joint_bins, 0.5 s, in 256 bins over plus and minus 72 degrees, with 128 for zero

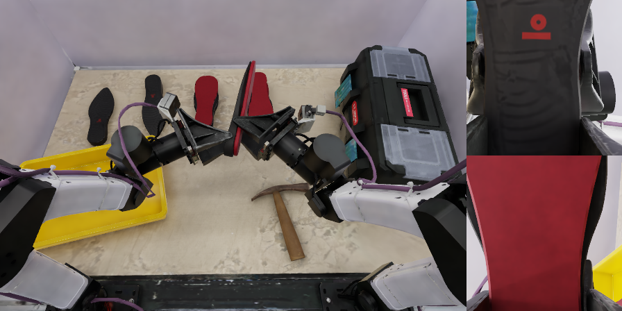R joints 30 91 30 66 -14 85, 335 -27 224, 72 69 7, 12 -3 -99, 57. L joints -26 97 34 69 38 -87, 304 6 219, 43 -90 8, -13 3 99, 50. Camera 0 -7 694, 49 -1 -87, -1 -100 0

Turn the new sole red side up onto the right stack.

128 128 128 128 128 128 47 128 128 128 128 128 128 254
